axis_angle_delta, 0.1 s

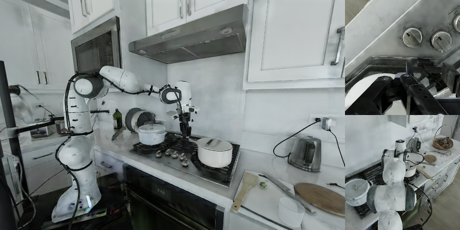R 544 -224 183, 3 -2 -100, 31 95 -1, 40. Camera 61 -819 459, 54 83 -16, 84 -55 -1

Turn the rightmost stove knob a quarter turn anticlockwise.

position: -1.2 -0.7 -4.2; rotation: -0.04 -0.05 1.00 22.7; gripper: 4.1
